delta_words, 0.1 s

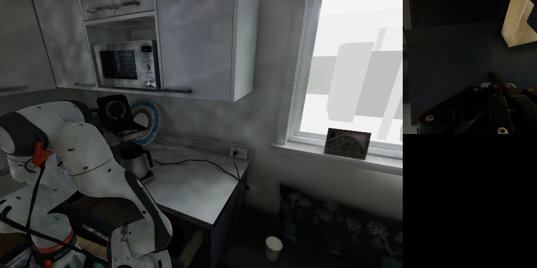R -191 764 540, 3 75 66, -89 -27 36, 0. Camera 885, -1 37 93, 100 2 0

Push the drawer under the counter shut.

R left 2 up 1 away 1 tipaway 0
